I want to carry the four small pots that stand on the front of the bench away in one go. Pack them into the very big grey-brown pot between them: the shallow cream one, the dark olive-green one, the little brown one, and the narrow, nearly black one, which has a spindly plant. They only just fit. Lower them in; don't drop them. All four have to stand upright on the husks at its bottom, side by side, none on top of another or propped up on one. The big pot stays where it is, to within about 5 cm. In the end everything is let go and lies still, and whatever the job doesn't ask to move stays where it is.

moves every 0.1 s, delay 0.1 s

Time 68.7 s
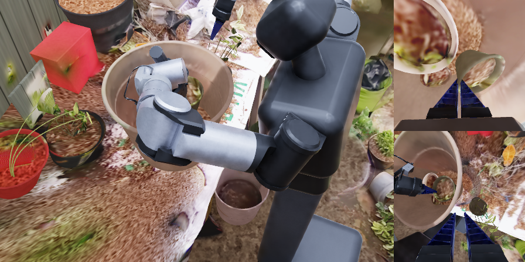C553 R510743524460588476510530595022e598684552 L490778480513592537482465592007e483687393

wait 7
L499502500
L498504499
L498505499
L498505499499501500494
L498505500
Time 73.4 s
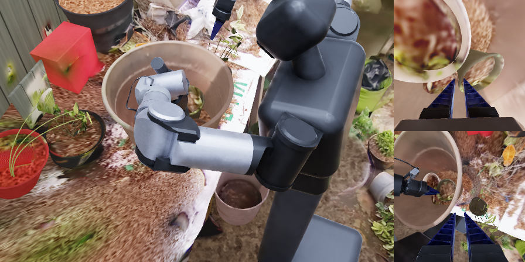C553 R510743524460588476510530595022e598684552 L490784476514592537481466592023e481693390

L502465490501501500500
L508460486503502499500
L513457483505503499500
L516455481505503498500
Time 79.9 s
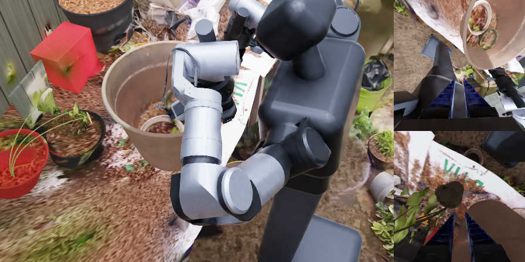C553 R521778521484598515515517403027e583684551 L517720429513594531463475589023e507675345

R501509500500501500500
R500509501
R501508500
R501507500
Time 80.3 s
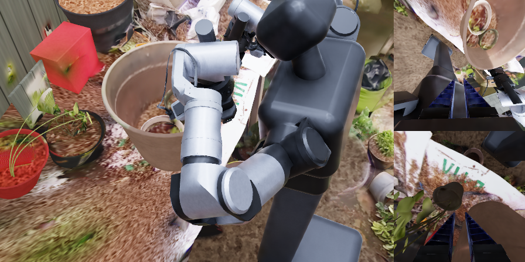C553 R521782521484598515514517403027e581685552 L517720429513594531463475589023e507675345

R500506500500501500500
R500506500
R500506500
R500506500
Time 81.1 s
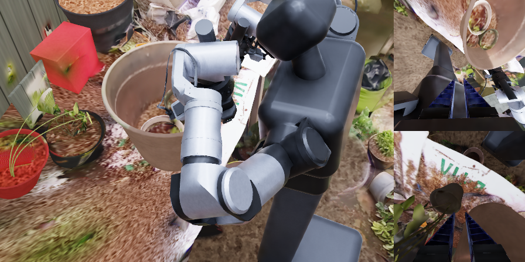C553 R521786521484598515513517402027e579686552 L517720429513594531463475589023e507675345

R500505501
R500505500
R499505500
R500504500
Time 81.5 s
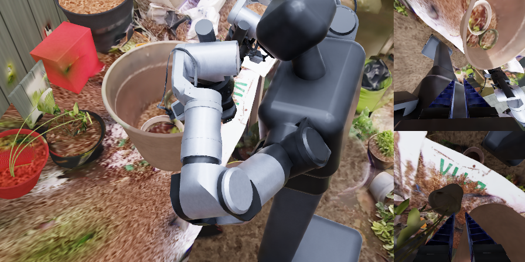C553 R521788521484597515512517402027e578687552 L517720429513594531463475589023e507675345

R500502501
hold
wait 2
R500507501
R500512502
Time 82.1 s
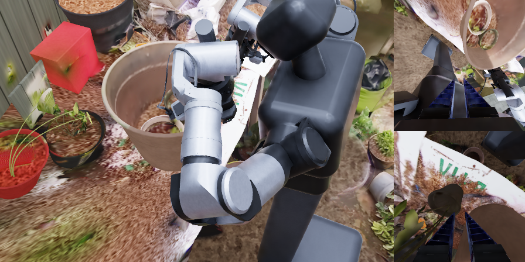C553 R521789521484597515512518402027e577688552 L517720429513594531463475589023e507675345

R501513502
R500513503
R499514502
R499512502
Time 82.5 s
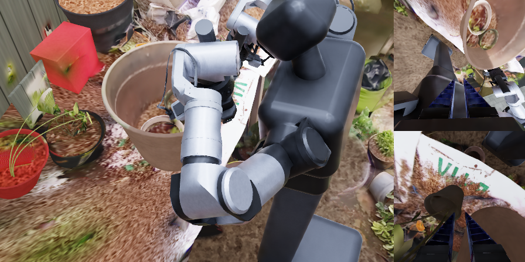C553 R520794522484597515512518402027e576690552 L517720429513594531463475589023e507675345

R499509501
R499507501e501509503
R500504500500500500474e502508503
R500501501500500500474
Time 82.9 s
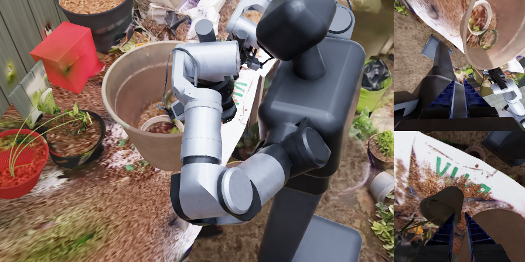C553 R520797523484597516512518402020e574692553 L517720429513594531463475589023e507675345

R500500499499499500487
R501501499499500500495
R501501499499500500495
R501501499500500500495
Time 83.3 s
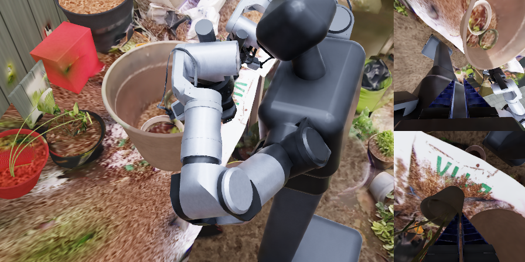C553 R520797523484597515513517402007e575693553 L517720429513594531463475589023e507675345

hold
hold
R501492499
R501484499
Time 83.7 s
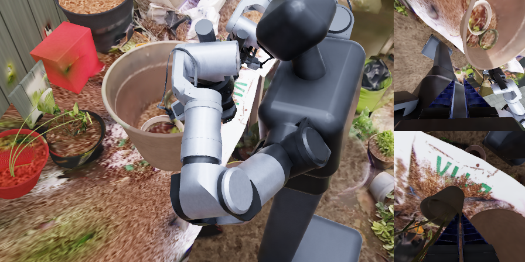C553 R520797523484598515512517402007e576693553 L517720429513594531463475589023e507675345

R497474501
R492467503
R492463505
R492461506
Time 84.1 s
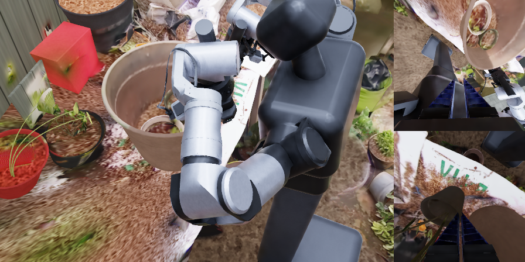C553 R522788523486598514513516402007e580689553 L517720429513594531463475589023e507675345

R492474505
R492489503
R496497501
R496497501
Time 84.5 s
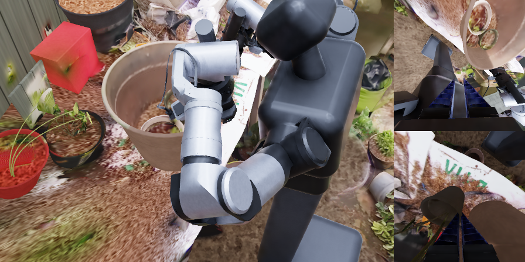C553 R520781524485598515513517402007e583686553 L517720429513594531463475589023e507675345

R497497501
R497497501
R497497501
R497497501
R498498501
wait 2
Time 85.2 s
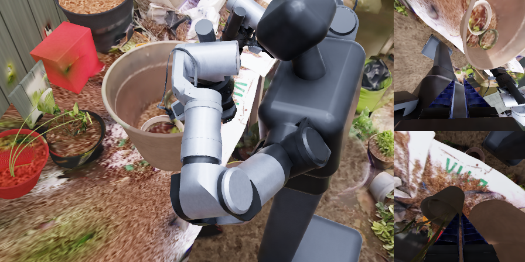C553 R520780524484598515513517402007e584686552 L517720429513594531463475589023e507675345

hold
R500483502
R499467504
R496453506
R497447506
R497444507
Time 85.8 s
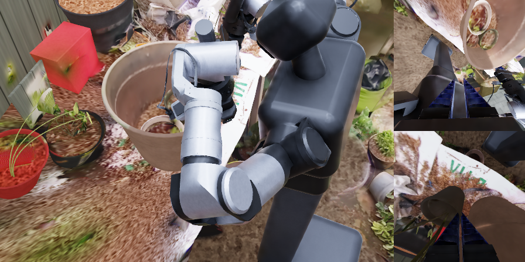C553 R520769526485598515513517402007e588683552 L517720429513594531463475589023e507675345

R496443507
R494444505501499502494
R492444502
R488445496500495501494
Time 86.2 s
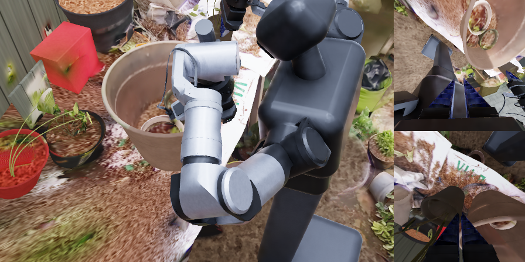C553 R519743529484597516514518403007e592678549 L517720429513594531463475589023e507675345

R484446493500492501494
R477452484499488502494
R472458477499485502494
R478474480499489501494e482482485
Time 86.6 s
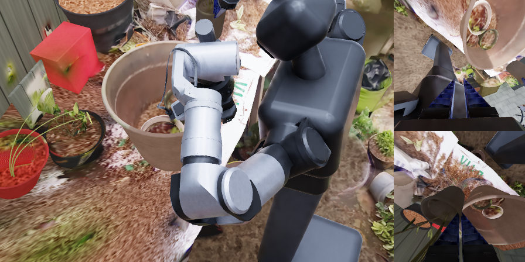C553 R512722525481597514528519406007e585672546 L517720429513594531463475589023e507675345

R486488487499493500494e492487489
R491496492500495499494
R489496490500495500494
R489495489499494501494
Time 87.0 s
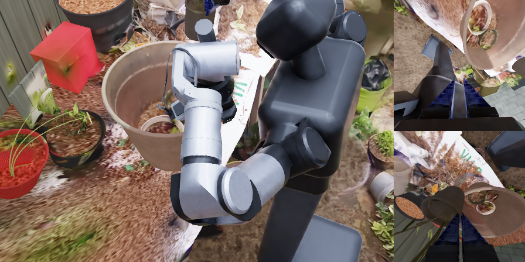C553 R507717520480597512538519409007e580668542 L517720429513594531463475589023e507675345

R489495488499494501494
R492497492499496500494
R492499491499496500494
R490500489499495500494e495493493
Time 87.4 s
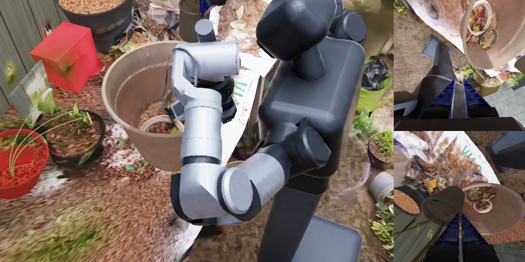C553 R503715517479597510545519413007e576666540 L517720429513594531463475589023e507675345

R488500487499494500494e494493491
R488499489500494501494
R489499489499494500494
R489499488499494500494
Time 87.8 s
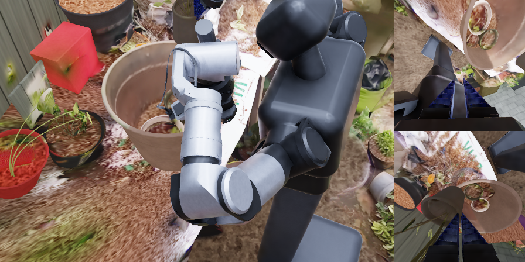C553 R499715512478597508553519417007e574665537 L517720429513594531463475589023e507675345

R489500488499494500494
R488501488499494501494
R488502488499495501494
R489502488499494500494
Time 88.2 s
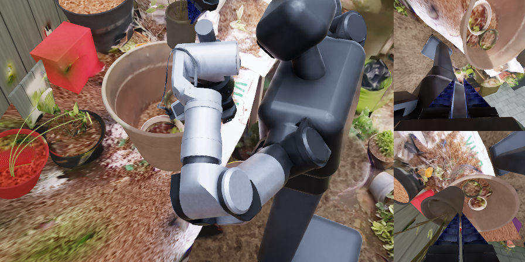C553 R495715508477597506560519422007e570664535 L517720429513594531463475589023e507675345

R489501488499494500494
R488501487499495500495
R491501491499496500494
R492503491499496500495e497497495
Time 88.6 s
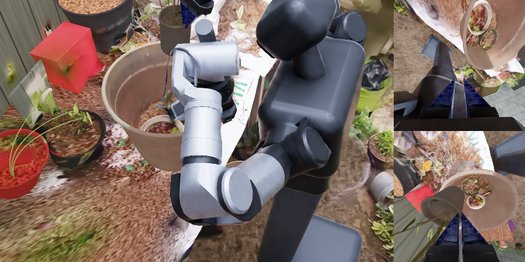C553 R491716504477597505566519427007e566664533 L517720429513594531463475589023e507675345

R490504491499496501494e495497494
R489504489499495501494
R489505490499495500494
R489506489499496500494
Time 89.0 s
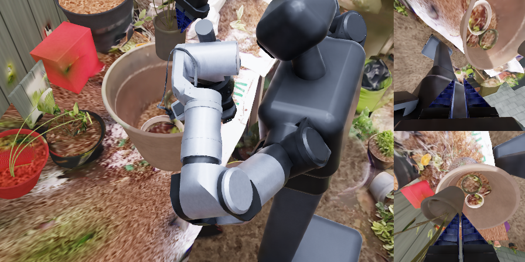C553 R488717501477597503571519432007e563664530 L517720429513594531463475589023e507675345

R488505488499495500494
R488504489499495500494
R492503493
R493505493498498501494
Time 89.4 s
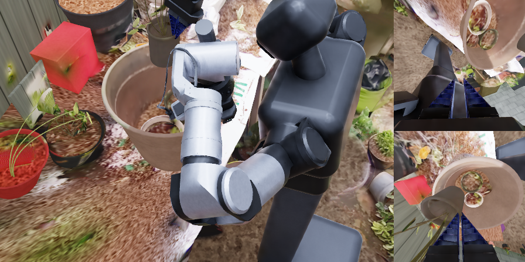C553 R484719497477597502575519437007e559664528 L517720429513594531463475589023e507675345

R492508492499497501494
R490509491499496500494
R490509491499496500494
R489509491499497501494
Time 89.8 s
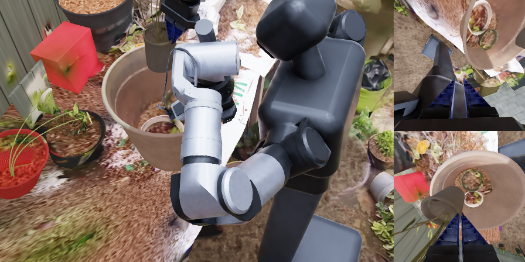C553 R481722495477597501578519440007e557665528 L517720429513594531463475589023e507675345

R490509491499497501494
R490509492499497500494
R492506494
R492507495499498501494
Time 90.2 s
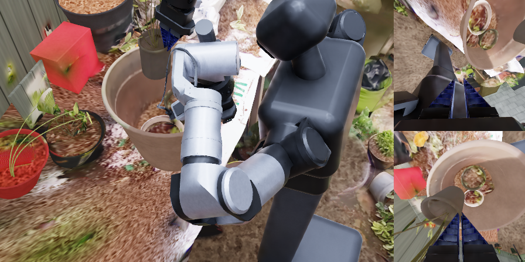C553 R478726492477597499581518444007e553667526 L517720429513594531463475589023e507675345

R492510495
R492512494499498500494
R493513494
R492513495499499500494
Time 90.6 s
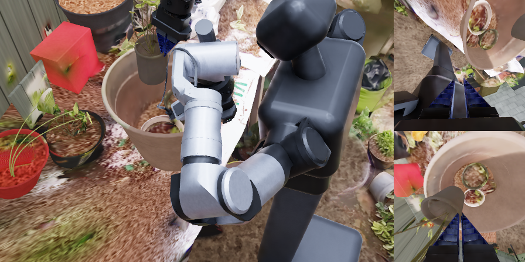C553 R475730490477597498582518446007e550669525 L517720429513594531463475589023e507675345

R491513496
R491513495500499501494
R494508497
R496509497
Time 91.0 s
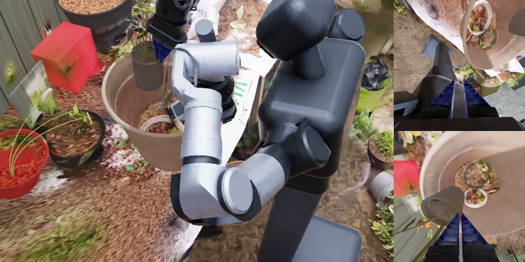C553 R472735489476597498583519448007e548671524 L517720429513594531463475589023e507675345

R495512497499499500495
R495515497
R494514497
R494514497
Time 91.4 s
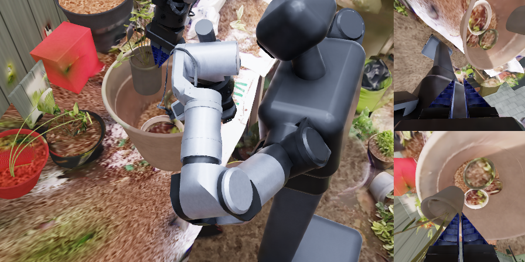C553 R471739488476597497584519449007e547672524 L517720429513594531463475589023e507675345

R494515496
R494514497
R496515497
R497515498
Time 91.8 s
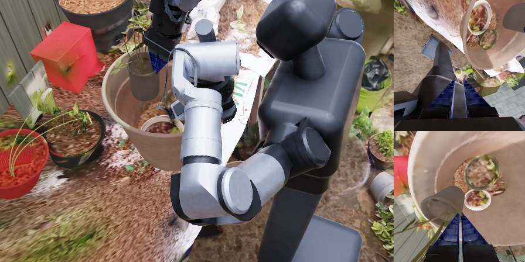C553 R468744487476597497584519449007e544674524 L517720429513594531463475589023e507675345

R498515498
R498515497
R497515497
R497516498
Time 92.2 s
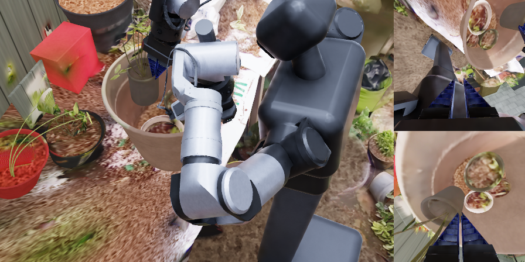C553 R467751487476597498584519449007e543676524 L517720429513594531463475589023e507675345

R498510498
R500510498
R500512498
R501515498
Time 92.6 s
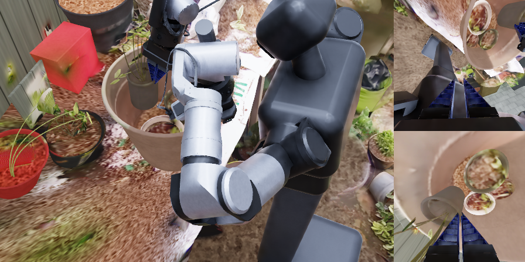C553 R467755486476597497584519449007e542678524 L517720429513594531463475589023e507675345

R500513498
R500511497
R500510498
R500509498
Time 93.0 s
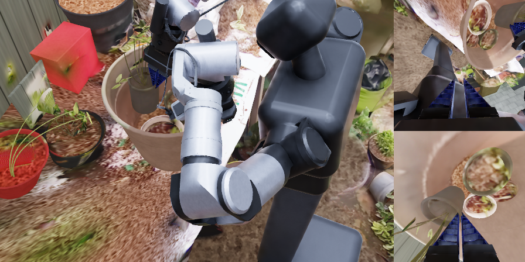C553 R467760486476597498584519449007e541680525 L517720429513594531463475589023e507675345

R500508498
R500508498
R500508498
R500507498
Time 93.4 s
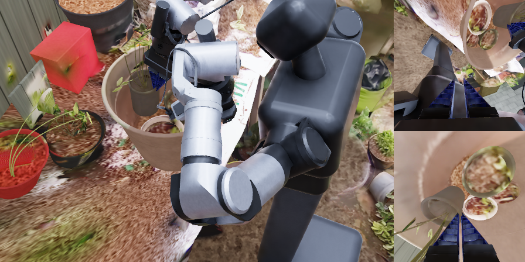C553 R467763486476597498584519449007e541681525 L517720429513594531463475589023e507675345

R500506498e498507503
R500506498e498508503
R501505497
R500504498
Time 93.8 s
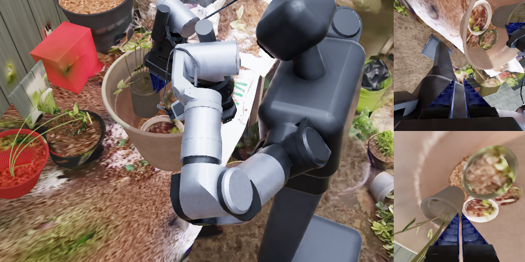C553 R467765486476597498584519449007e540683526 L517720429513594531463475589023e507675345

R499504498
R499505498
R500506498
R501506498
